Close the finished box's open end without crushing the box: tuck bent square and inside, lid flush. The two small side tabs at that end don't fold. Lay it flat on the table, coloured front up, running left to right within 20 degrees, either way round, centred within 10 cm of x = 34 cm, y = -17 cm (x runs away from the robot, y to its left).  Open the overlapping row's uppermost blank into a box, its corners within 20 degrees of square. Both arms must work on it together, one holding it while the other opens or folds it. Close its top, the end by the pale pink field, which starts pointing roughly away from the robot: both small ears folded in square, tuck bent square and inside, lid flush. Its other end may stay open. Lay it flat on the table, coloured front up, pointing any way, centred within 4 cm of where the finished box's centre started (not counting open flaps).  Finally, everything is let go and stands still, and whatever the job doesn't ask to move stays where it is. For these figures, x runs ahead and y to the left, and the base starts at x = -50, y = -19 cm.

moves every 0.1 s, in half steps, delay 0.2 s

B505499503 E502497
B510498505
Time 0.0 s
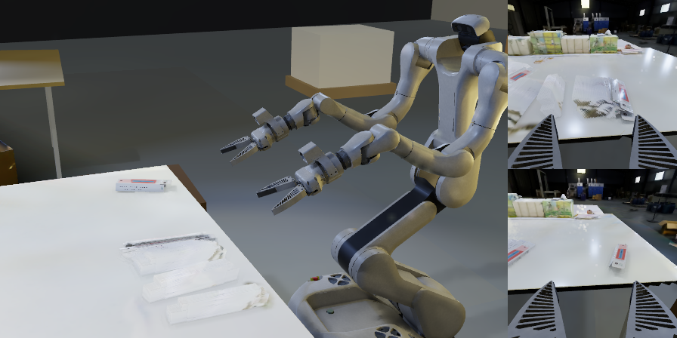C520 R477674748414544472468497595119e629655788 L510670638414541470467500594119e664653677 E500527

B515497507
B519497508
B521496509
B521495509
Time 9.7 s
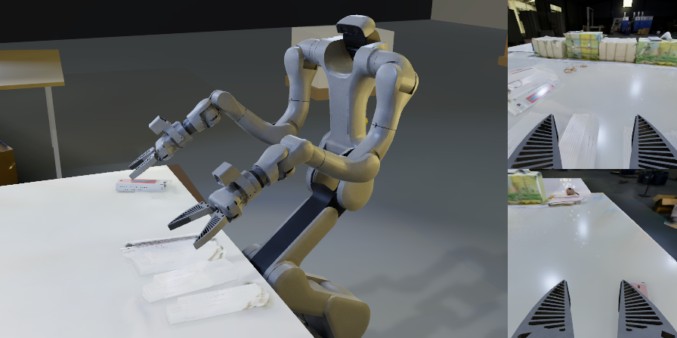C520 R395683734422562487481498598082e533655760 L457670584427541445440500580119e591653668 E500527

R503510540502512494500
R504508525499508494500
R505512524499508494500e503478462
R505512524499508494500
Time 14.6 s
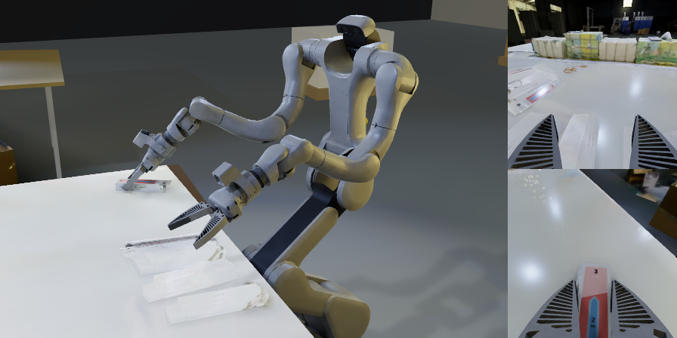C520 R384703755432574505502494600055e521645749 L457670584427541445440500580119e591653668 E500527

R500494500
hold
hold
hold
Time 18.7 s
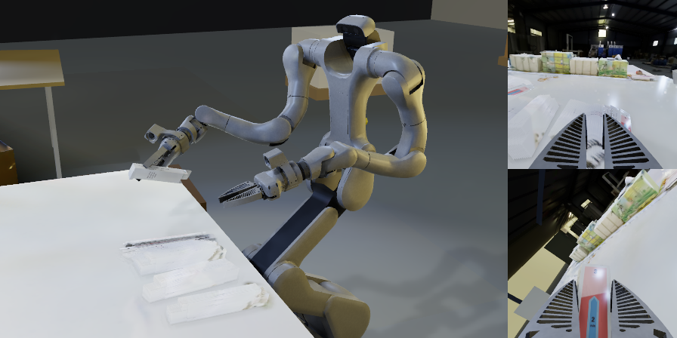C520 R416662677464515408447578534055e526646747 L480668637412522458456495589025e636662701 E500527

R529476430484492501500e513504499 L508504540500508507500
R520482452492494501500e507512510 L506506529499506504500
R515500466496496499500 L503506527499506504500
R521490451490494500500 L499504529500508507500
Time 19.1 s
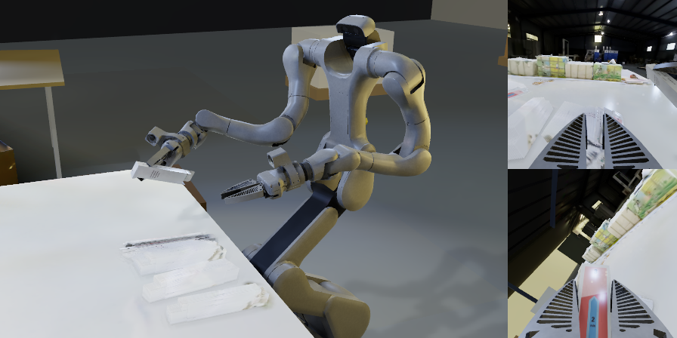C520 R421657665468507405445580524055e527645745 L481667642410517460459494591025e640661703 E500527

R528480434487492501500 L498504533499508509500
R520482455490496500500e506508509 L501504523499504504500
R520480455490496500500e505512514 L497504518499506504500
R519500454493496500500 L491502516500508507500
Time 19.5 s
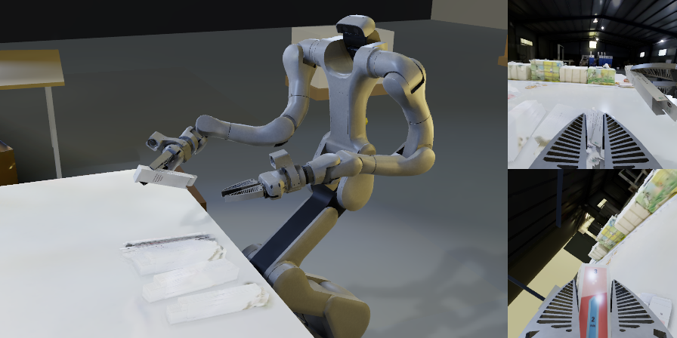C520 R425654655472501404445581517055e528644745 L481667647408512464463493593025e643660703 E500527

R525490439490494500500 L489502515499508509500
R518486459492496501500 L493498507498504506500
R519480457490496500500e495508511 L487498501498504506500
R524478443487494501500e492508511 L481498499500506507500
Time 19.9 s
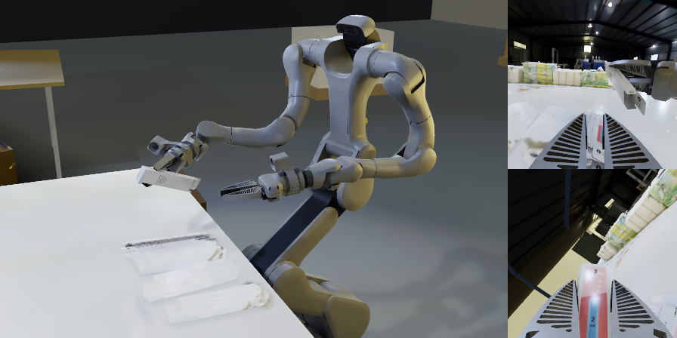C520 R429653645475496403444582511055e529645745 L480668650406508468467493594025e643660702 E500527

R519498447493494500500 L480496498500506507500
R511496464494496501500 L487494498498504506500
R512484467492498501500 L490496497
R512486467493498500500e493506510 L488498496
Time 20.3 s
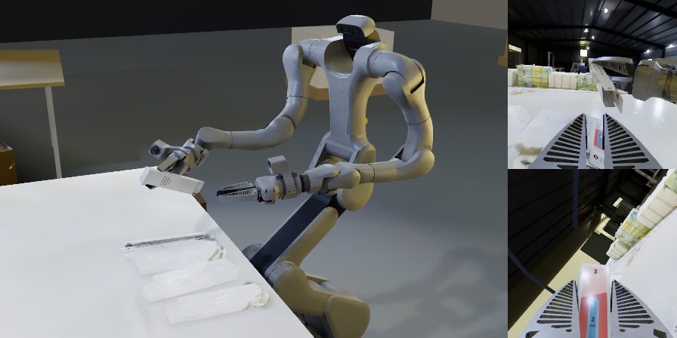C520 R434650635480490403443582503055e528645745 L477668650404504471471492595025e641660700 E500527

R514486468493496500500e489508515 L488496496
R499504484 L491496499
R501498486 L492498501
R505492484497500500500 L493500503
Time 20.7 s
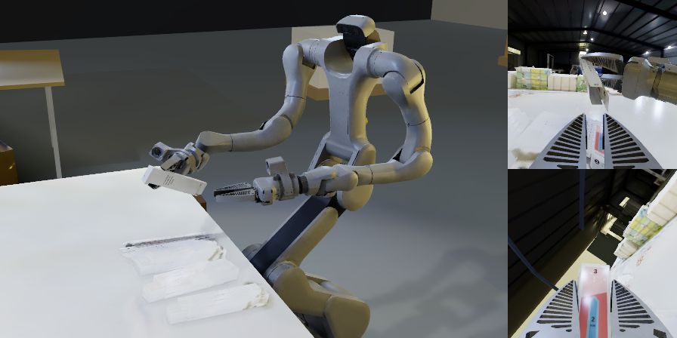C520 R437647628482486403443582498055e526645746 L475668649404503471471493596025e640661699 E500527

R505494486e489506512 L494500501
R504494488496498499500e488508516 L494500501
R495506496 L494500501
R497500493 L494500501
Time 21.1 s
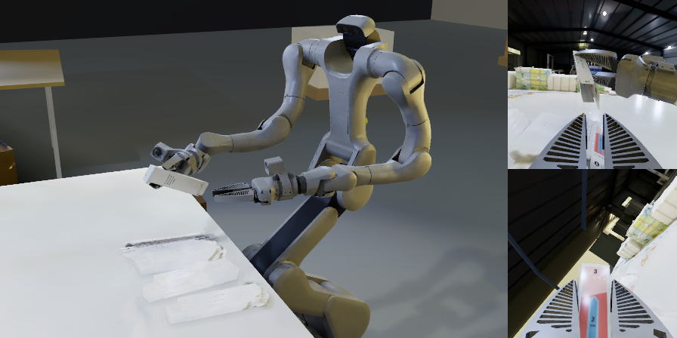C520 R439645624483484403443582496055e526645746 L474667649404503472471493596025e639661699 E500527

R501492491497500500500 L496500502
R502494494e494504508
R501496498e495506511
R494506505
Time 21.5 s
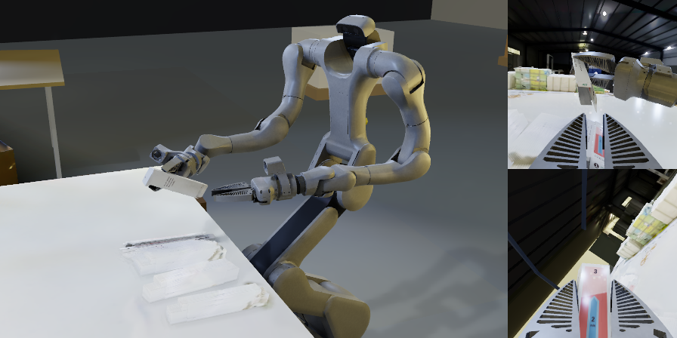C520 R439646623483483403443582495055e524645747 L473667649404503472472493596025e638661698 E500527

R495506504
R498502503
hold
hold
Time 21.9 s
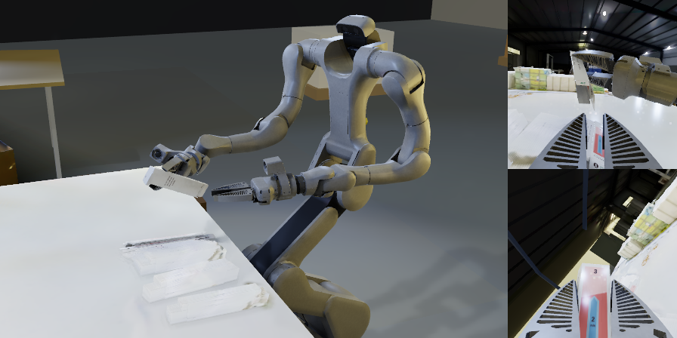C520 R439645623483483403443582495055e524645748 L473667649404503472472493596025e638661698 E500527

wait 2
L486498495502500497500
L473494490503502492500
L464484489502502494500
L464482489504502495500
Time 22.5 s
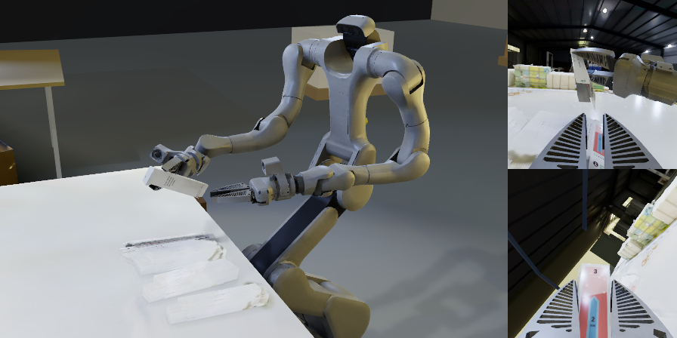C520 R438646623483483403443582495055e524646748 L471668649404506472472492596025e636662698 E500527

L478486494502500497475
L492488497500500500475
L500496500500500500493
hold
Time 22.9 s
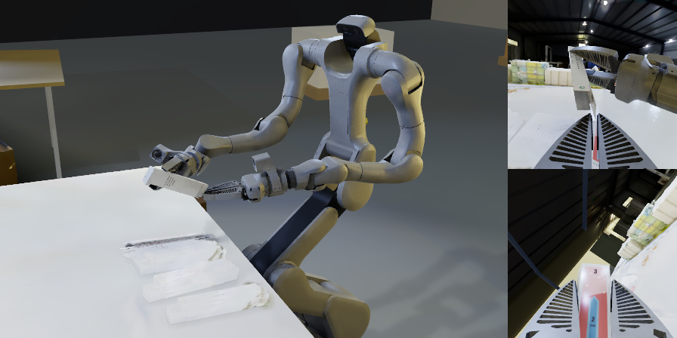C520 R438646623483483403443582495055e524646748 L466666647404510473472491596004e631663695 E500527

hold
hold
L500496500490514500499
L499496502483528500499
L497496500480534498499
